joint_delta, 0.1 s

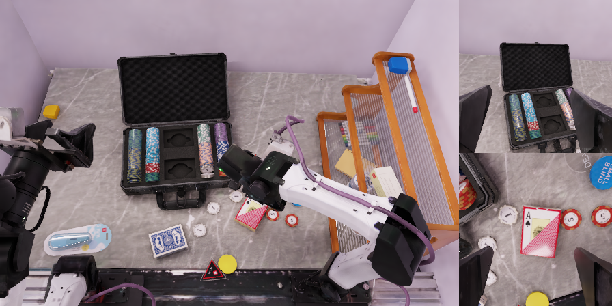R joints 53 83 65 -60 33 75, 218 -118 137, 54 -19 -82, -41 -91 -6, 86. L joints 0 31 63 -29 10 -12, 207 268 423, 98 -17 6, -18 -96 19, 86. Camera -166 1 953, 52 -5 -86, -1 -100 5

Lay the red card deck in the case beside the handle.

R507553491497471561500
